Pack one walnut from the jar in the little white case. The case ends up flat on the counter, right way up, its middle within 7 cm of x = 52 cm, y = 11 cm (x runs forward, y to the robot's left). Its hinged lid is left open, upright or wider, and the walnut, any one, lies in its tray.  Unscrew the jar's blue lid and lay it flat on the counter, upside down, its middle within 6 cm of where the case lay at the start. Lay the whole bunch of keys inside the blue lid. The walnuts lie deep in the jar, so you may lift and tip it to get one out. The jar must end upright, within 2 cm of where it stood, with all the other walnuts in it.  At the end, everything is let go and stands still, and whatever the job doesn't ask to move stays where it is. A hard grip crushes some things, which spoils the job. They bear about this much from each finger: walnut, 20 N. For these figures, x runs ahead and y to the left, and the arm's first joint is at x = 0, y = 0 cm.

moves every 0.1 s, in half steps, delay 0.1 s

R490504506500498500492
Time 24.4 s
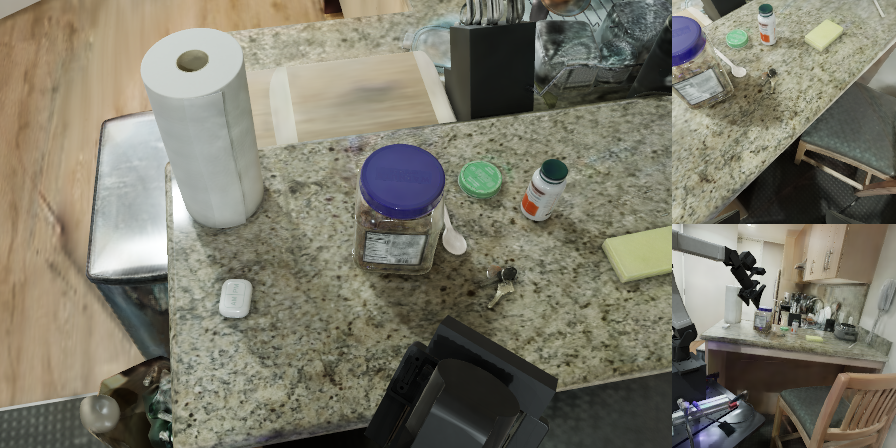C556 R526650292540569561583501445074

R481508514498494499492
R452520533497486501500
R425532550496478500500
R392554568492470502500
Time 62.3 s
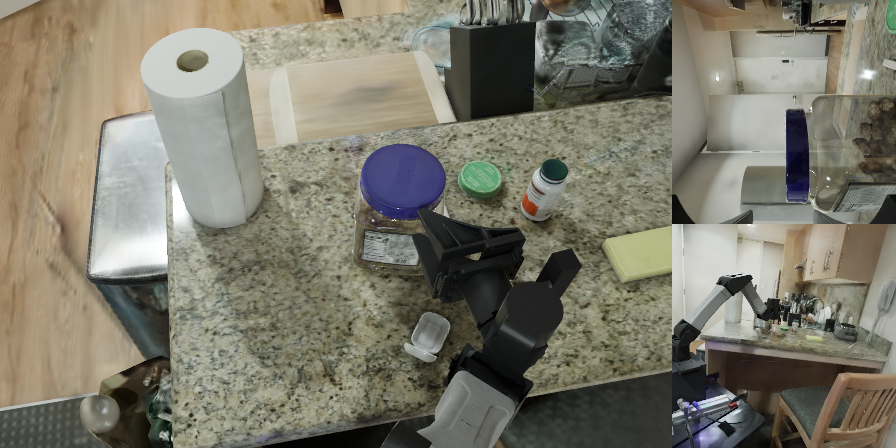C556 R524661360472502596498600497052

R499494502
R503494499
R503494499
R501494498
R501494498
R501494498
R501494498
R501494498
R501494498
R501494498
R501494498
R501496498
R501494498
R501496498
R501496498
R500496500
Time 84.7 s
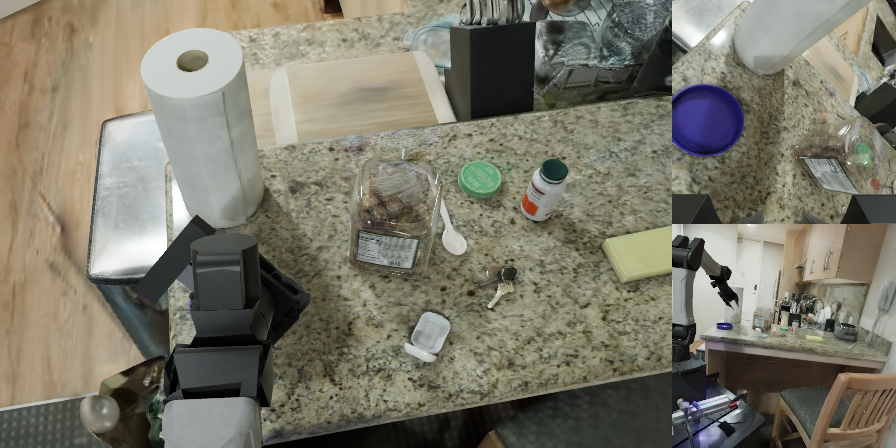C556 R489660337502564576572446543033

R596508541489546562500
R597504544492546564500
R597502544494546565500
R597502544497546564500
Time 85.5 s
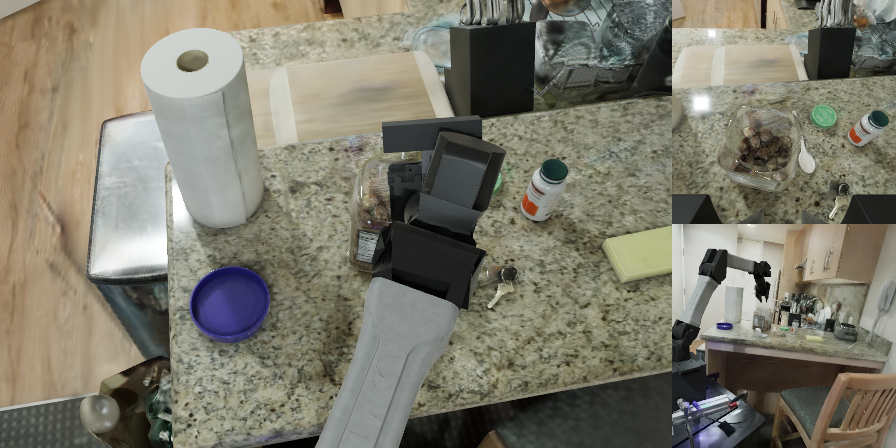C556 R529648354508560580600493495033

R511534513492508518500
R496540507491502513500
R490542506491498509500
R489542508492498507500
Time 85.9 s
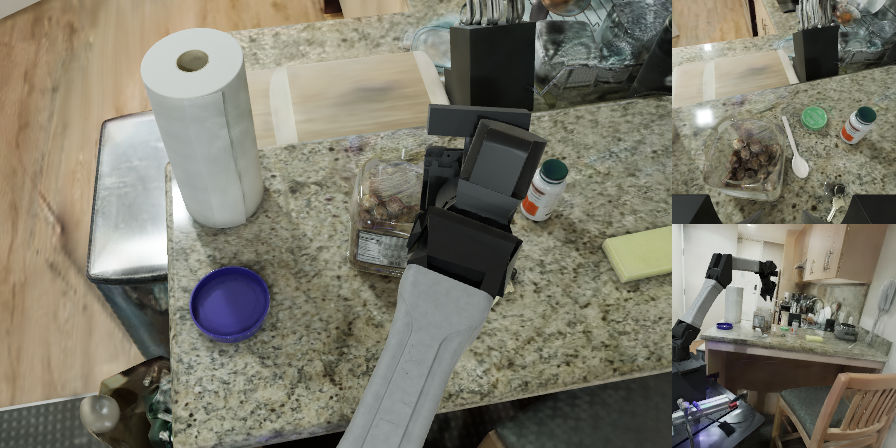C556 R532647354508560580600499491033

R492540510493498505500
R492540510493498505500
R495536509494498503500
R497526505
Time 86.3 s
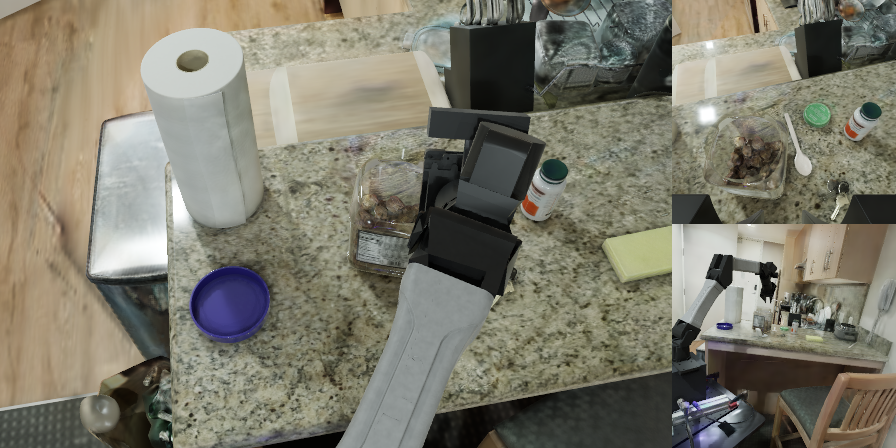C556 R532651355506562578600501491033

R497510501
hold
hold
hold
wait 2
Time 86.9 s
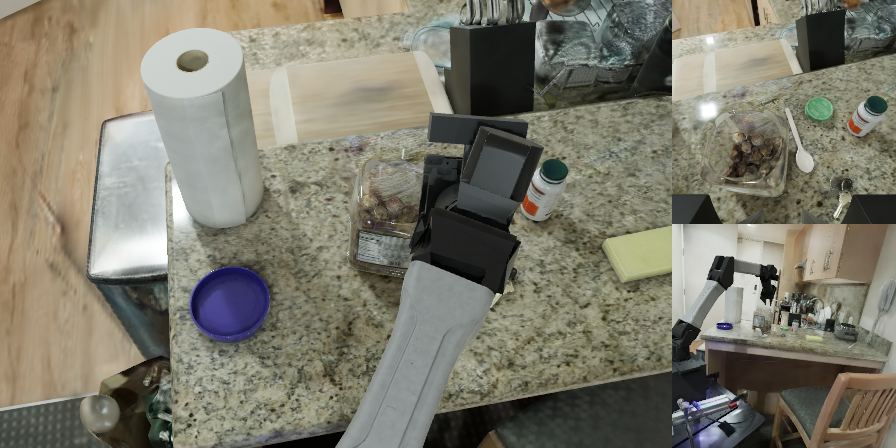C556 R532653355506563577600501491033

R497494501
R499490502
R498488504
R499488502
R499488502
R501490503
R501490503
R501490503
R501490503
R501490503
R501490503
R502488517505502498500
R505486532511504497500
R507488558518506496500
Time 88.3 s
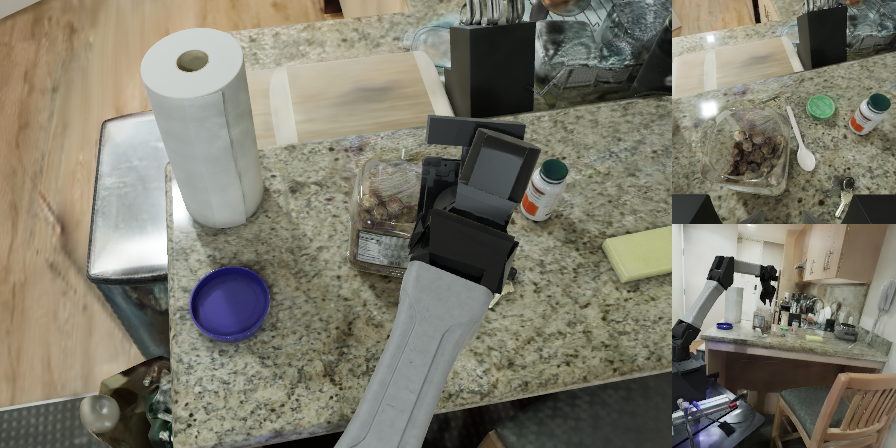C556 R531652356506562578600501492033

R510500581522510498500
R513518596521512500500
R519540602518514501500
R518558592511514501500
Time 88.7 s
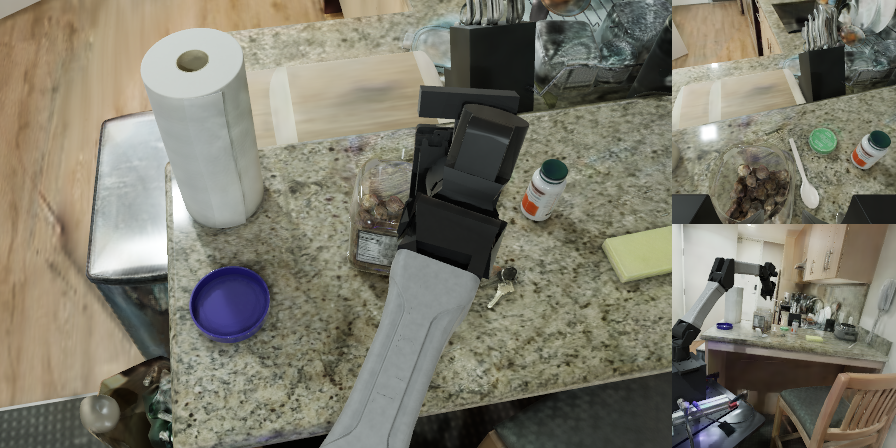C556 R529647368506550586600500492033

R520564580506516501500
R521562557502514501500
R522560539498512499500
R523566524494512499500
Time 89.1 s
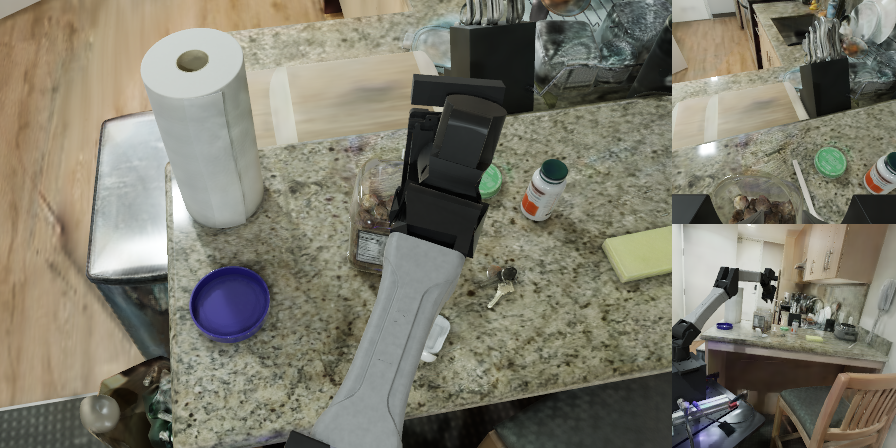C556 R529653378507547588600501491033

R525568521493512501500
R523576520490510501500
R522582519488510500500
R518582517488510500500
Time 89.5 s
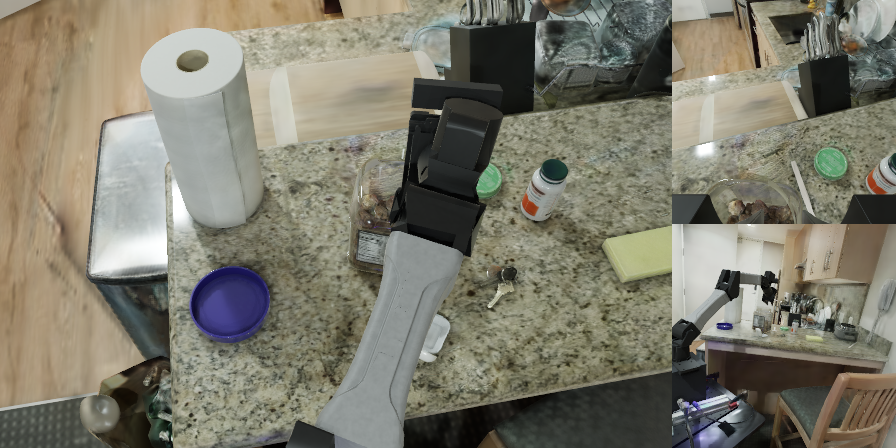C556 R530657380508547588600501490033

R517580511487510502500
R515566510490508501500
R517554507493508501500
R518546505493510501500
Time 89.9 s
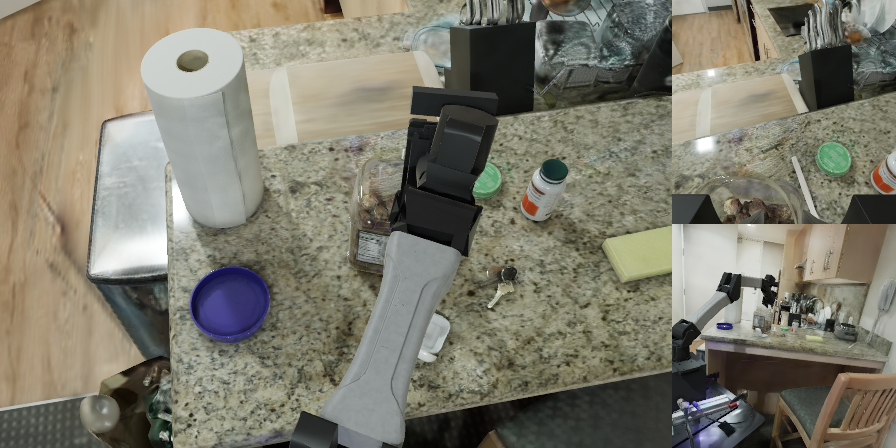C556 R530661381508549587599501490033

R518542505493510501500
R516544504493510501500
R516546504493508501500
R513548501490508501500
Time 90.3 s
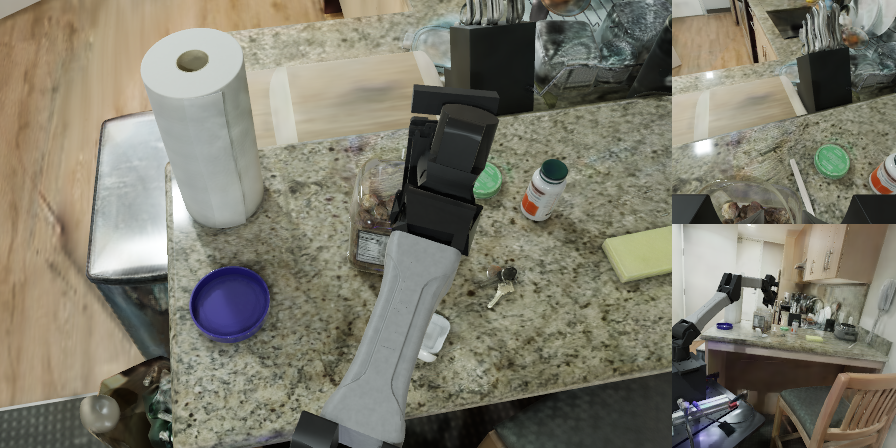C556 R531662382510549587599501488033

R510540499493506501500
R505520498
hold
R499494497
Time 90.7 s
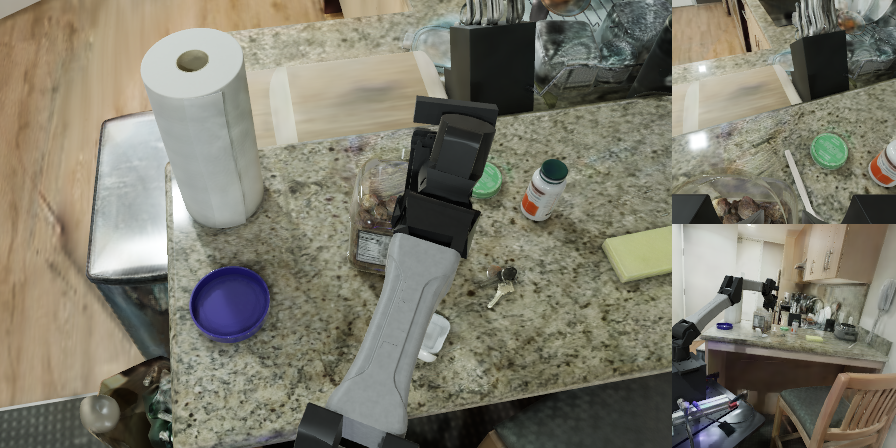C556 R532668382512552585599501485033

R499494497
R496494498
R496494498
R498492499
R498490499
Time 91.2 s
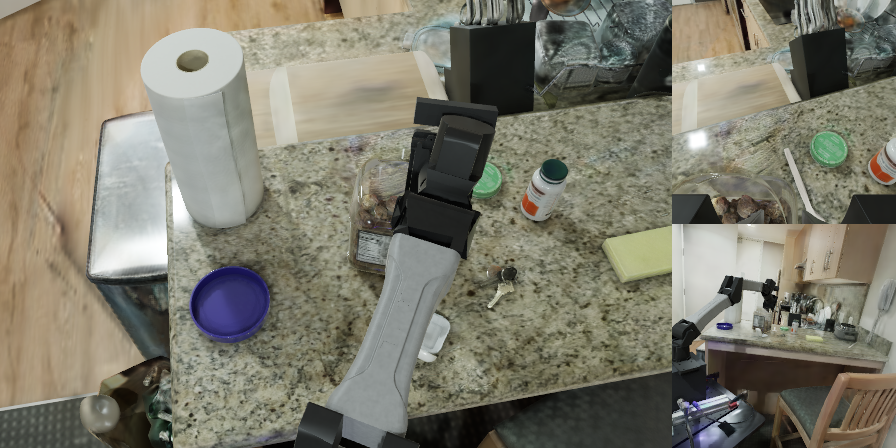C556 R532669382512552584599501485033

R498488499
R498488499
R499488497
R497488496500498500468
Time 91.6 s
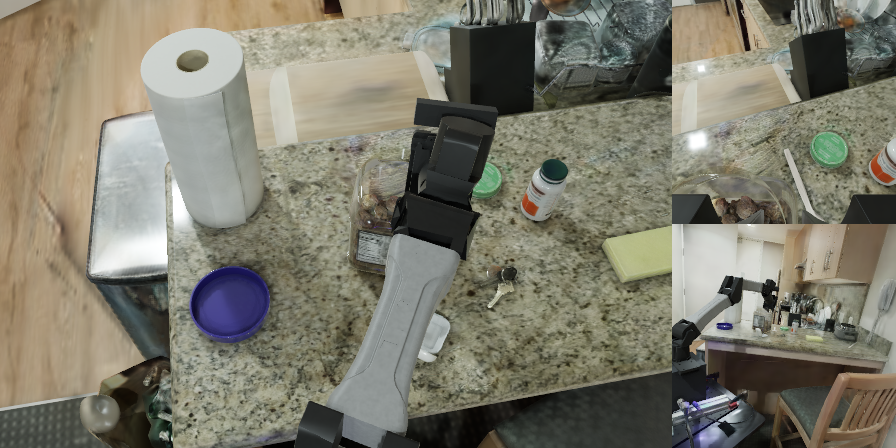C556 R533669382512552585599501485033

R497488496500498500468
R498490495500498500481
R499492497499500502487
R499490497499500502488
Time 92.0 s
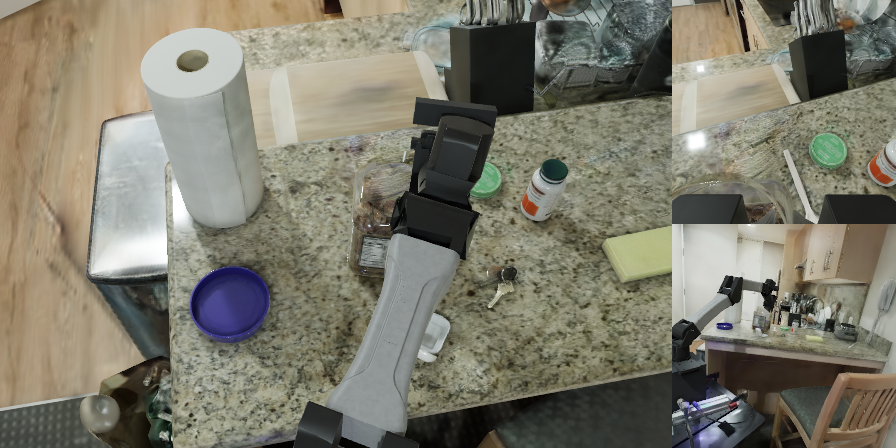C556 R533668382513552585599500485013

R499490497499500502488
R497482489499496497490
R496474486499490493490
R493440483503484481490
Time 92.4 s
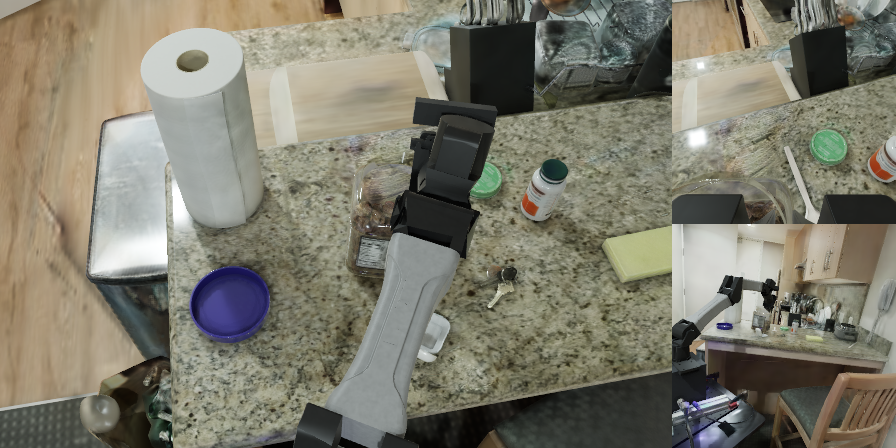C556 R532668381512553584599500486013

R489406483511478472490
R467398486519466458490
R445392497527458446490
R422396510533450440490
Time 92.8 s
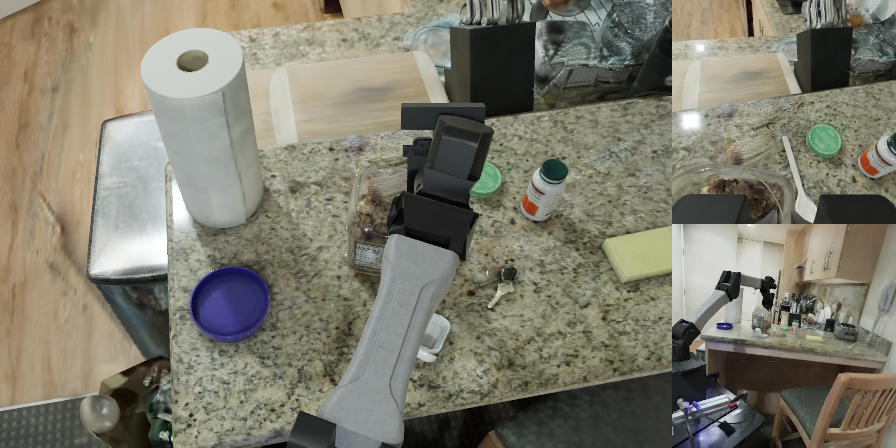C556 R530665374510557582599486497010

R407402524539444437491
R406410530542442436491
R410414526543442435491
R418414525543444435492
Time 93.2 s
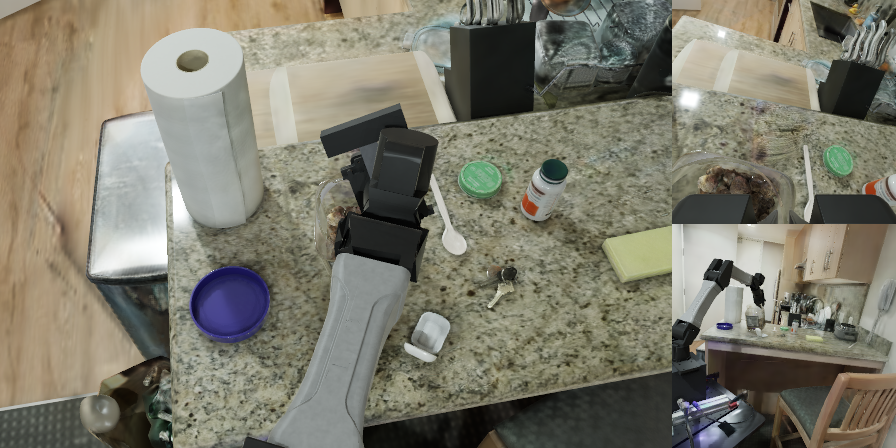C556 R514662372500551586590463522007

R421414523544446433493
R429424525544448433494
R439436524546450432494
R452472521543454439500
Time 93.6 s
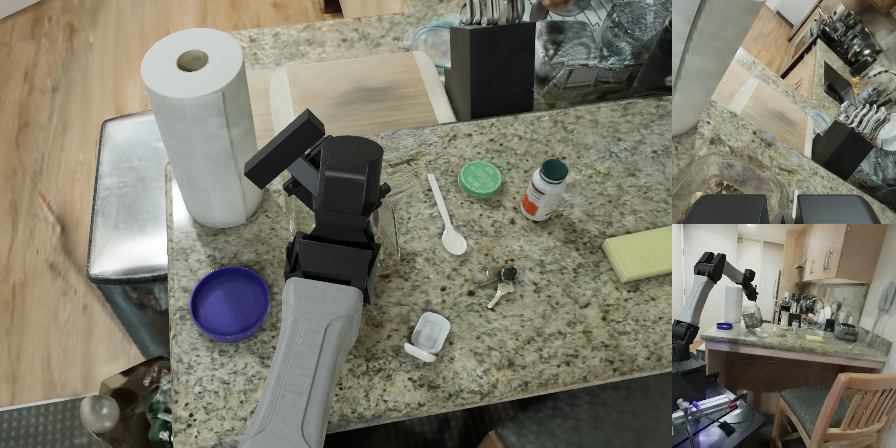C556 R502649373490535593567434532000

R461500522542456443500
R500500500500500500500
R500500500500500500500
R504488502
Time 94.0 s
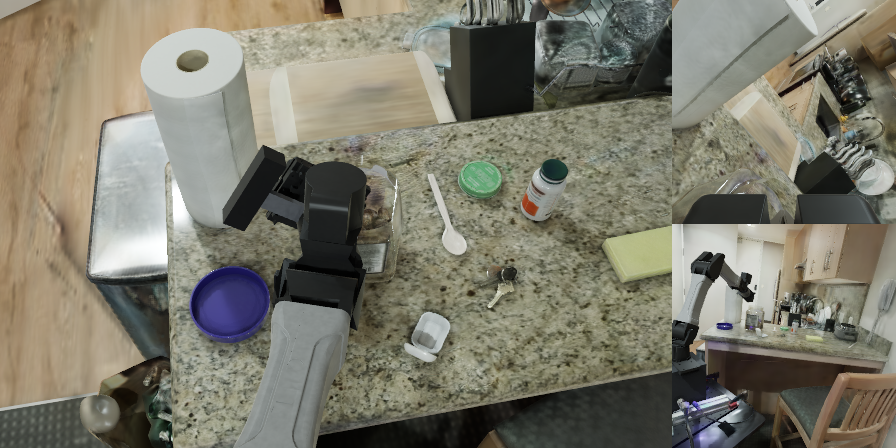C556 R498651373483532593556425536000

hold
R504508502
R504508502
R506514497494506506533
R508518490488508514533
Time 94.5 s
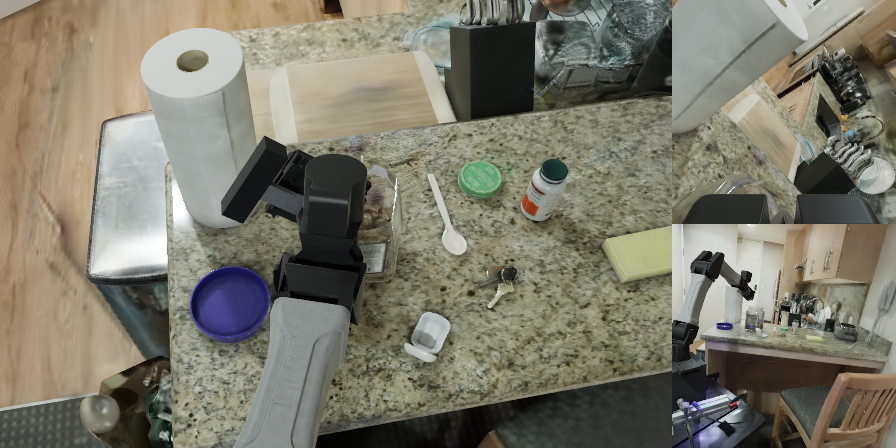C556 R498650373483531593556425535006

R518516480478518527527
R525514471468526537505
R536498467466532545500
R545486468468538551500
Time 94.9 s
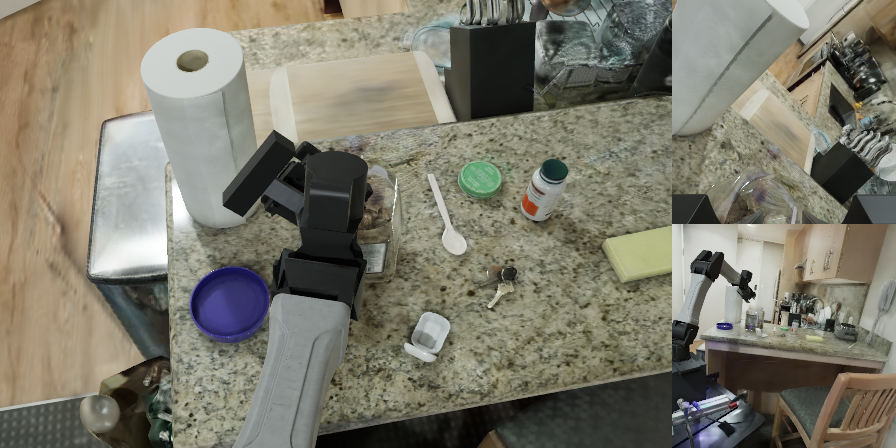C556 R498651371484538591567437538034

R554500464464542553500
R556520460461544554500
R552544460458544557500
R546566461453544556500
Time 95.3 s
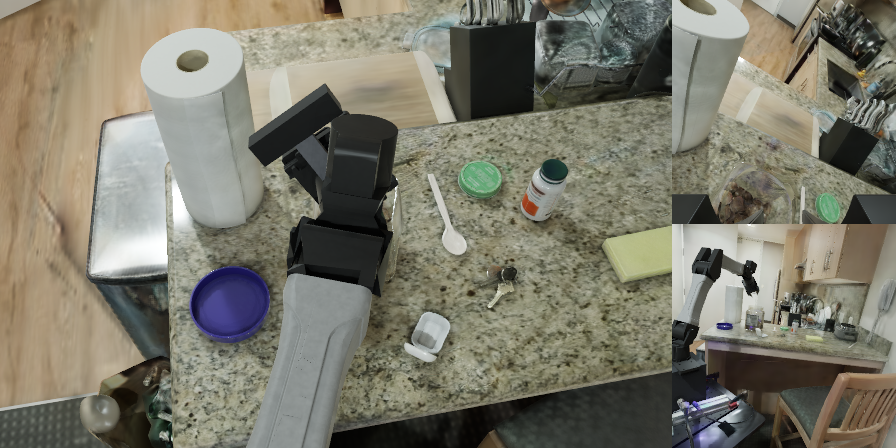C556 R505641367491542590586457529033

R545582463450546557500
R545590463450546557500
R544582465455544553500
R544572469461542547500
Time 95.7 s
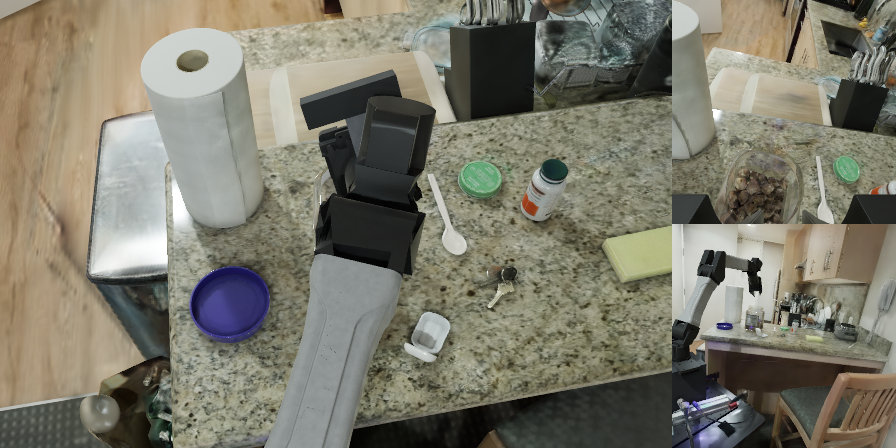C556 R511644363495554584597484516033

R538558480470534534500
R532550488478524524500
R523550492482516515500
R518550496485512510500
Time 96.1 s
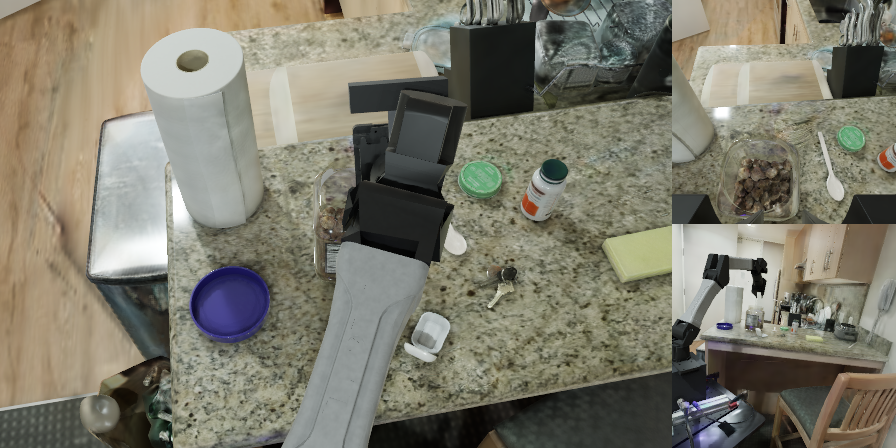C556 R514644361498559581600497505033

R517550498486508508500
R518548501487508507500
R518548501487506507500
R518548501488506505500
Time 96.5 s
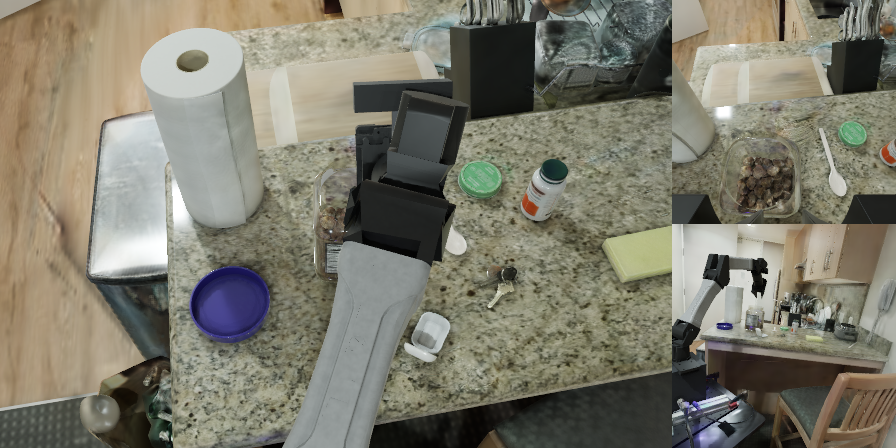C556 R514645361498560580600498504033

R516542500489506503500
R510528499492504502500
R503510499
R499496502
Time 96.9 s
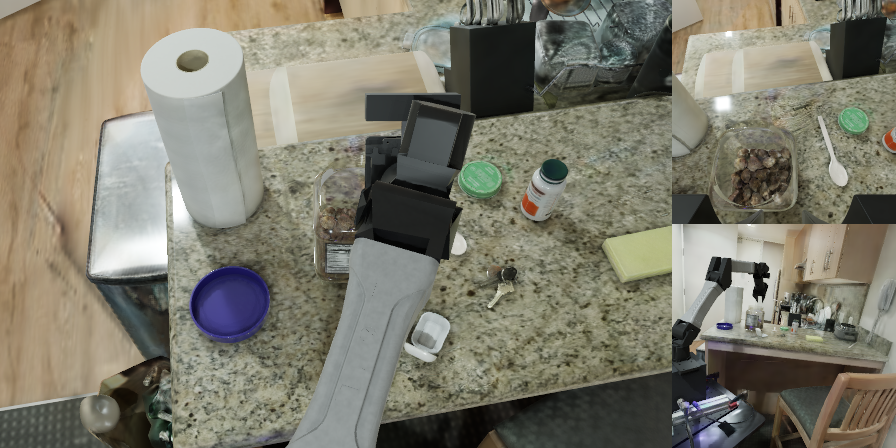C556 R516652360498565576600501502033

R501488503
R501488503
R501494503
hold
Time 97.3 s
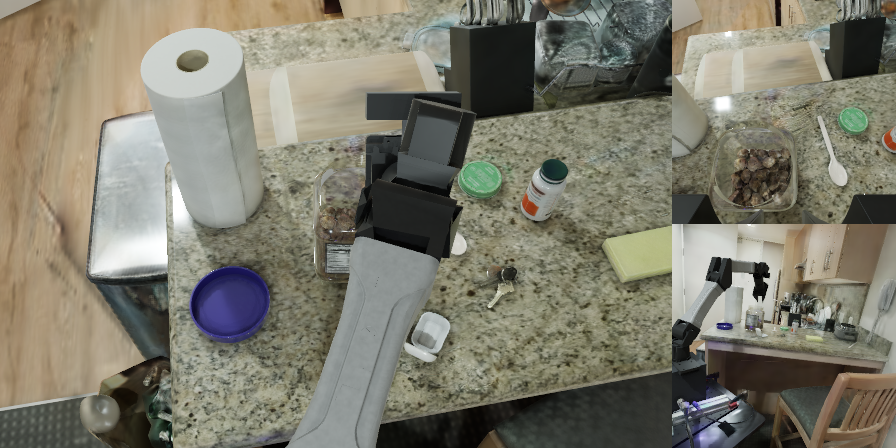C556 R516651361498564577600501502033

hold
R502498517507500499500
R505496532512500500500
R508502561521502500500
R510510585526502498500
R509520592525500500500
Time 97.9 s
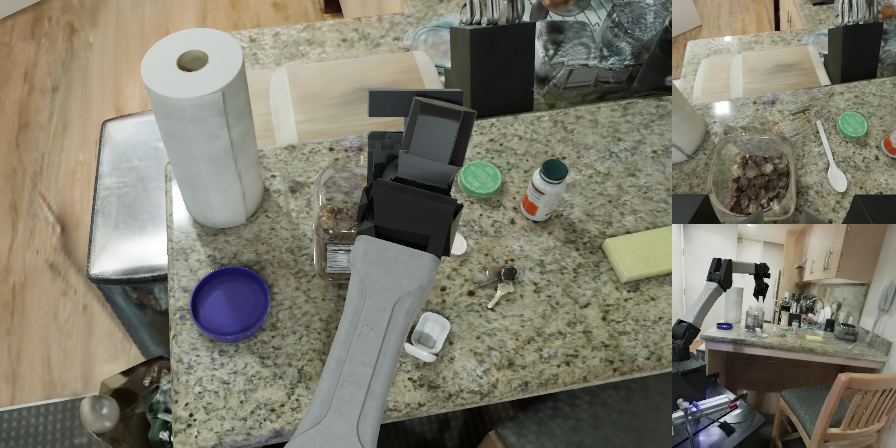C556 R518652365499561579600501500033

R506524588523500499500
R502522567519500499500
R498518549513498498500
R492514539510498499500
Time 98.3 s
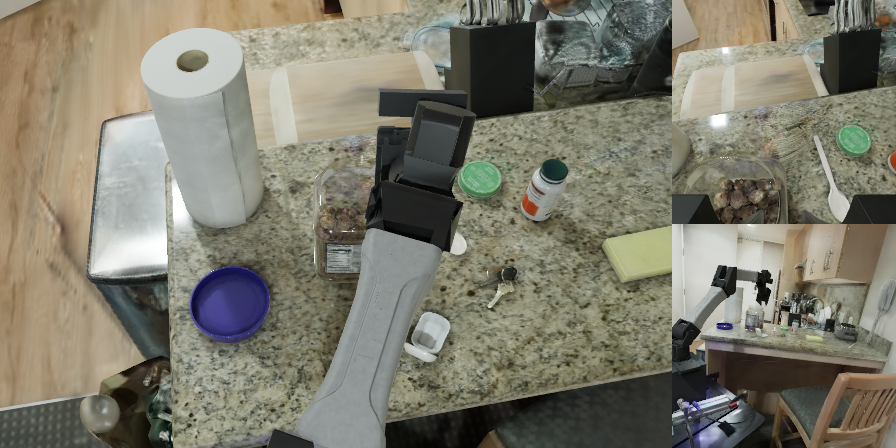C556 R520659374500557582600501499033

R491520534505498498500
R490528531
R488534530503498499500
R485532528
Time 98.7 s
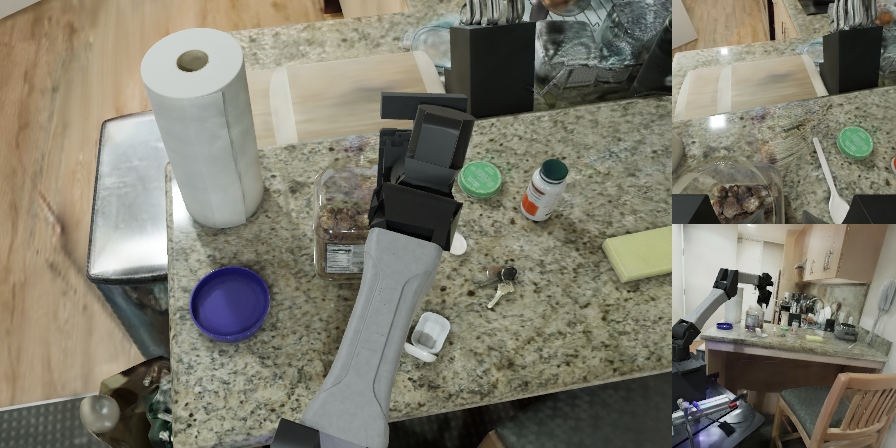C556 R521663376501558582600501498033

R483530527503496499500
R483522523
R485518519
R485514515
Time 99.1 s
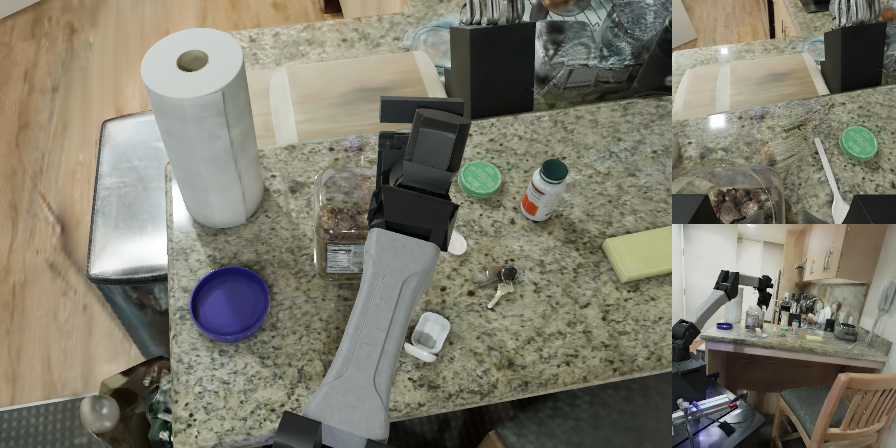C556 R521666378500557582600502499033

R486512513
R486512513
R486512513
R486510513
R490506510
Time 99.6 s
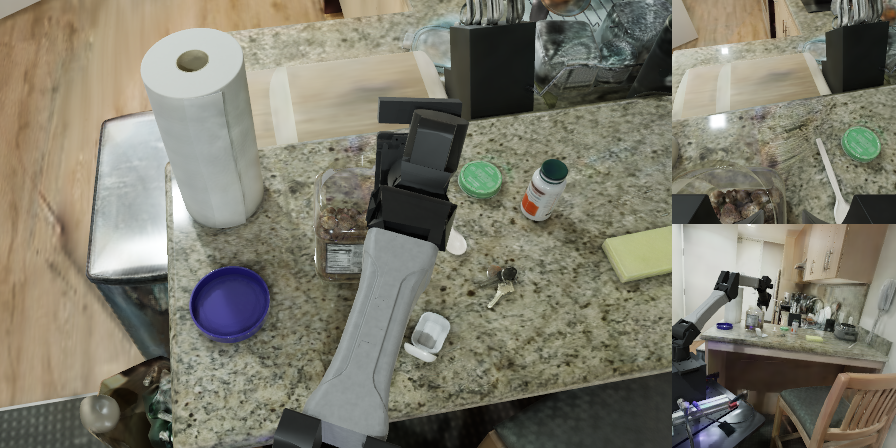C556 R520667379500558582600502499033

R494498506
R500490504
R504488502
R504490500
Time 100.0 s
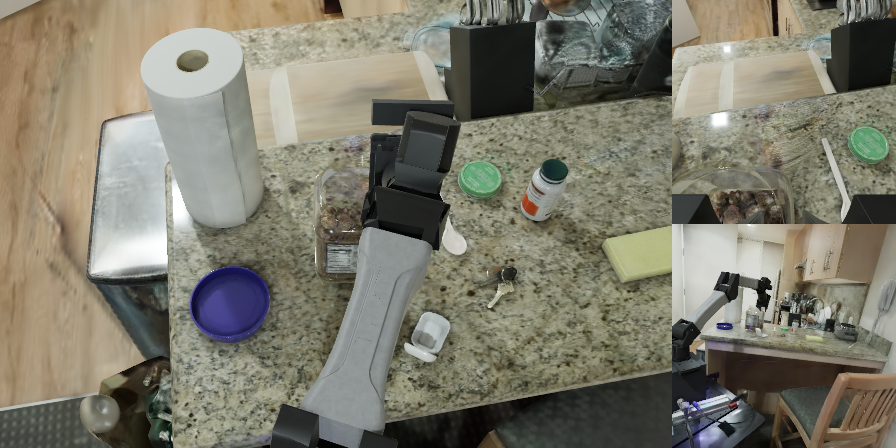C556 R519668380499558582600502500033

R503492499
R503492499
R503492499
R502494496
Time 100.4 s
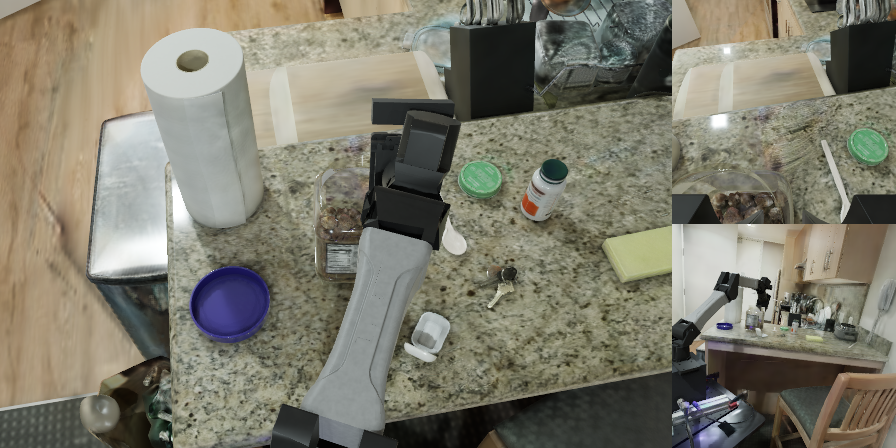C556 R519668380499557582600501500033

R501494498
R501494498
R501494498
R501494498
R501494498
R501494498
R501494498
R501494498
R501494498
R501494498500500500467
R501494498500500500467
R499496497500500500481
R498498499500500500490
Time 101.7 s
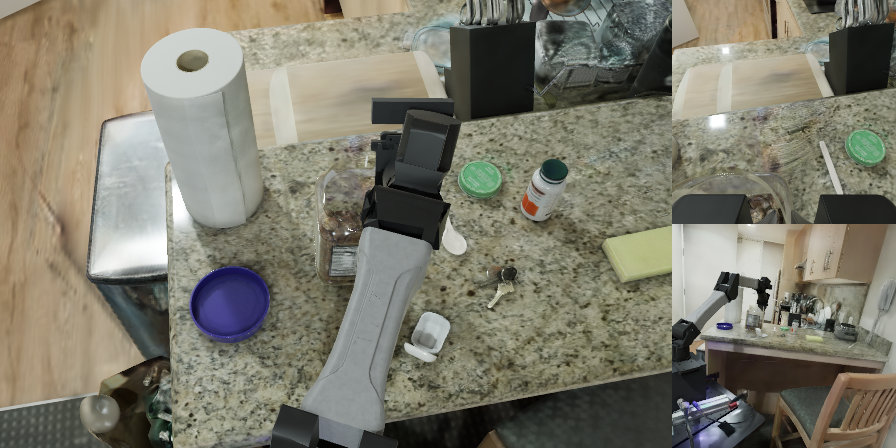C556 R519668380500557582600500500011

R496498498499500502490
R499498497499500502490
hold
hold
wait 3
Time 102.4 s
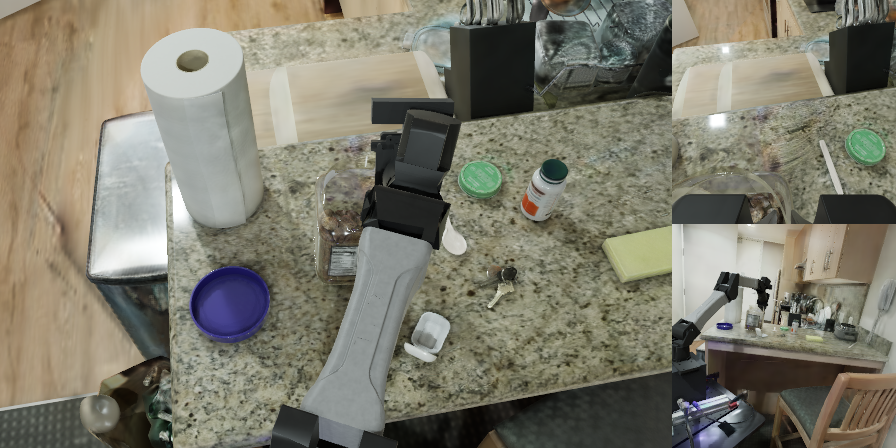C556 R519668380500557582600500500011

hold
hold
hold
hold
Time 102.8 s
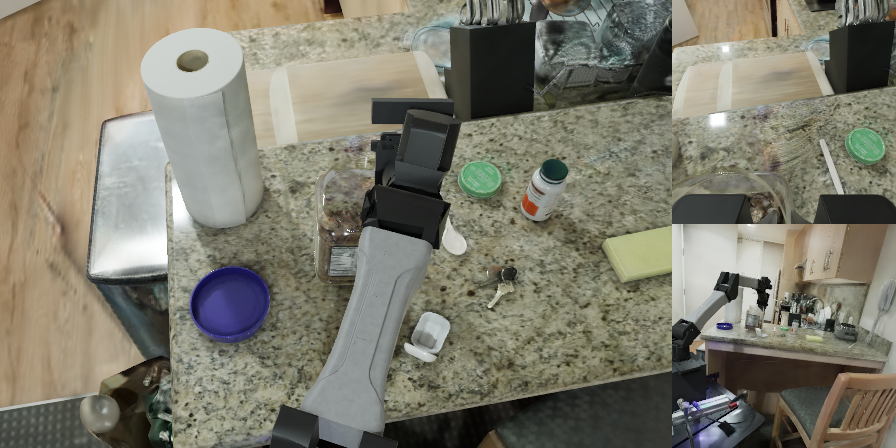C556 R519668379500558582600501500011

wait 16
R496490495499498497490
R495482488498494495490
R494466481499490490490
R494448474501488487490
R490428476506482476490
R488406480515478469490
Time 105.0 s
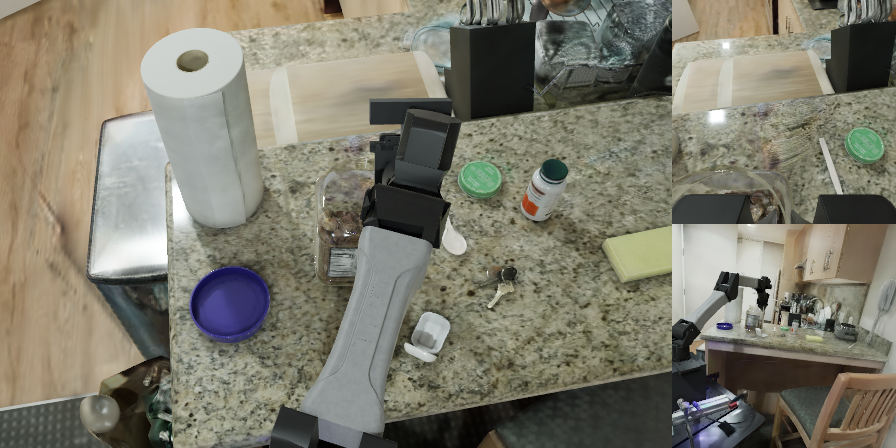C556 R519667378499559581600497503010

R475406487520470459491
R461412492527464451492
R449422502530458446493
R442428509532456442493
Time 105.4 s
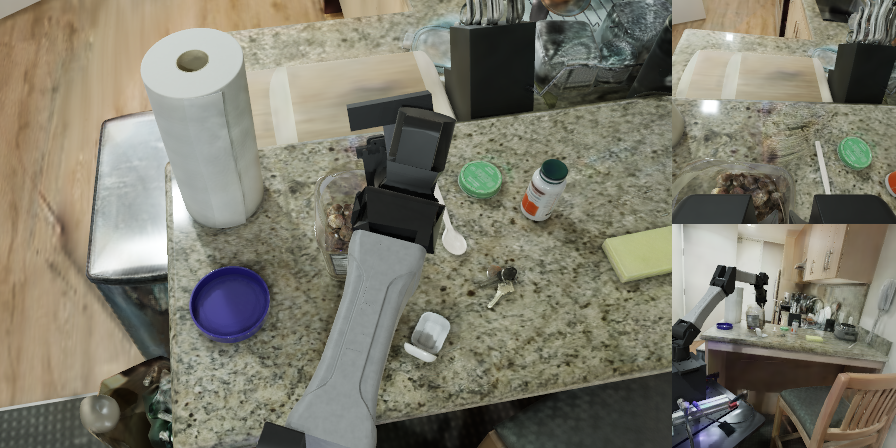C556 R516662374498557582597481516007

R444432515534456441494
R449438513533456440500
R456442510533456440500
R460444510534458439500
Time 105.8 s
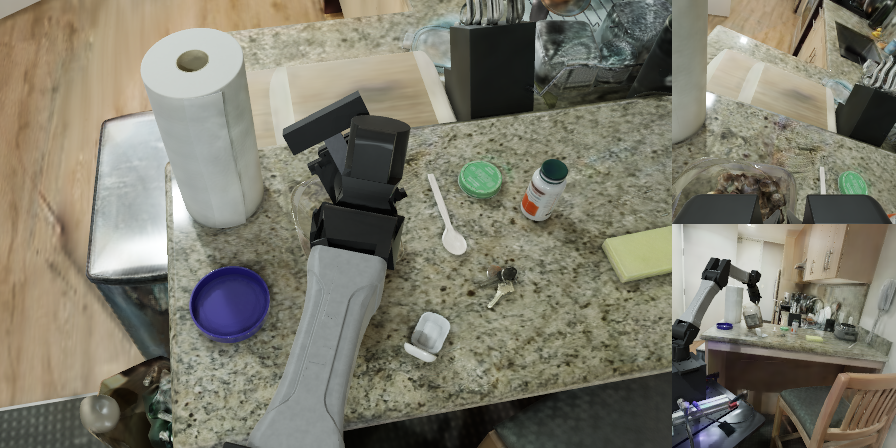C556 R506658374491551586585459533005

R461444508536458438496
R460440510539458437496
R465442513545460438496
R468440517550460438496
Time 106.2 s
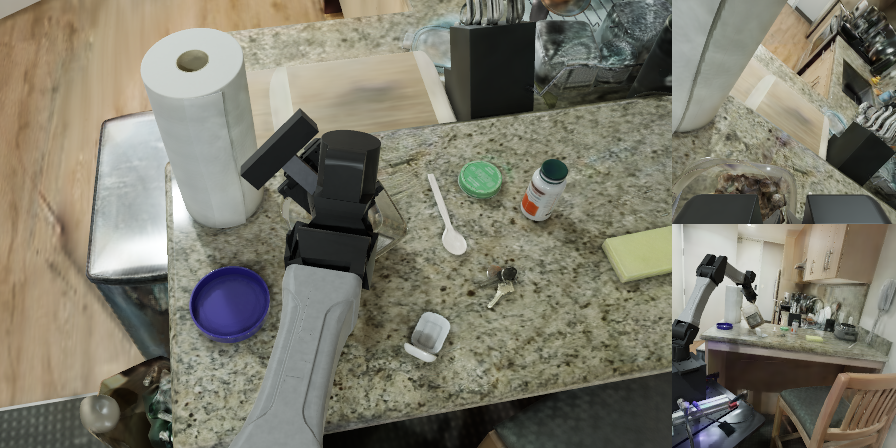C556 R500657374485544588566438542005

R477444517555462441496
R483448518560464441496
R487454516563466443496
R491456513562466445496
